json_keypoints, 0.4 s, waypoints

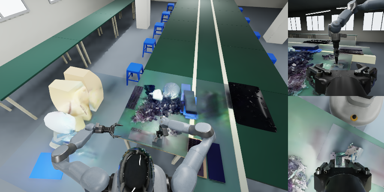R 449 -169 19, -2 11 -99, -18 98 11, 29. L 438 193 183, 0 -99 -17, -100 0 0, 103. Camera -45 -37 1284, 64 2 -77, 1 -100 -2
{"right": {"points": [451.6, -182.0, 138.8, 453.1, -193.1, 16.9, 444.4, -145.5, 22.1]}, "left": {"points": [437.4, 310.8, 204.1, 376.2, 192.5, 183.3, 499.4, 192.8, 183.6]}}

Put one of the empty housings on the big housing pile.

{"right": {"points": [451.3, -182.8, 138.1, 452.4, -190.9, 16.6, 444.7, -150.0, 21.0]}, "left": {"points": [437.1, 310.9, 204.1, 376.0, 192.5, 183.3, 499.2, 192.9, 183.7]}}
